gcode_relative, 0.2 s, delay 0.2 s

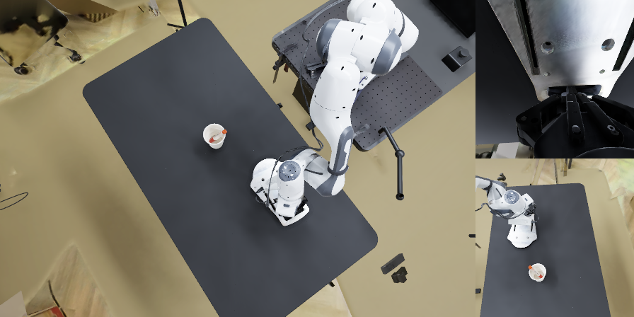R 572 351 23, 5 36 -93, -99 14 0, 1. Camera 802 303 1284, -14 -20 -97, -82 57 0

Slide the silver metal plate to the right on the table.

G91 G1 X0.0 Y0.0 Z0.0 A0.0 B0.0 C0.0 S0.1
